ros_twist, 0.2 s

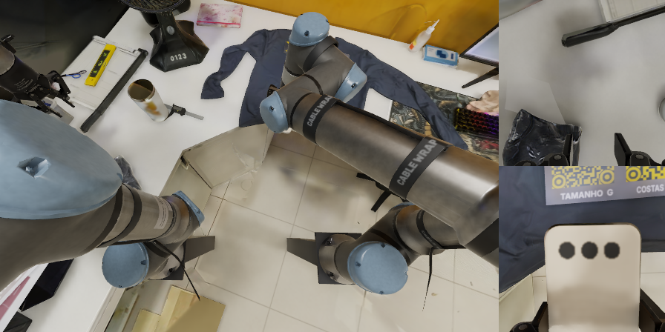R 478 -114 139, 0 0 -100, -34 -94 0, 79. L 417 569 239, 0 0 -100, 76 -64 0, 42. Camera 73 1 759, 31 1 -95, 2 -100 -1

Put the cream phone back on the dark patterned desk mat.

right_twist: {linear: {x: 0.010, y: -0.270, z: -0.037}, angular: {x: 0.00, y: 0.00, z: 0.00}}
right_gripper: {position: 0.039}
left_twist: {linear: {x: 0.000, y: 0.000, z: 0.000}, angular: {x: 0.00, y: 0.00, z: 0.00}}
left_gripper: {position: 0.042}
